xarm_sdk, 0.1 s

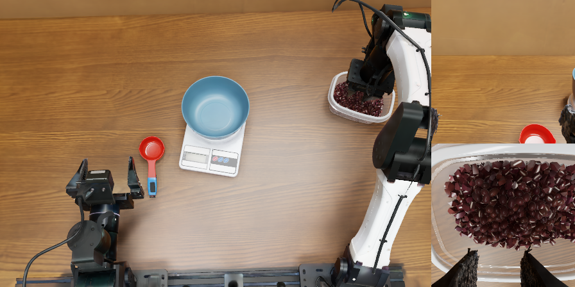R 433 -328 96, -6 1 -100, -34 -94 1, 29. L 245 256 186, 99 2 -11, 2 -100 -1, 94. Camera 26 31 913, 33 0 -94, -3 -100 -1
right.set_servo_cartesian([432.6, -328.2, 96.2, 179.4, 3.4, -19.6])
right.set_gripper_position(259)
left.set_servo_cartesian([244.6, 256.3, 186.5, -173.3, -83.7, -5.3])
left.set_gripper_position(850)

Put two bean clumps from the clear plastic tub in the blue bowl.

right.set_servo_cartesian([425.5, -324.5, 60.2, 180.1, 5.9, -20.4])
right.set_gripper_position(262)
left.set_servo_cartesian([244.6, 256.3, 186.6, -173.3, -83.7, -5.3])
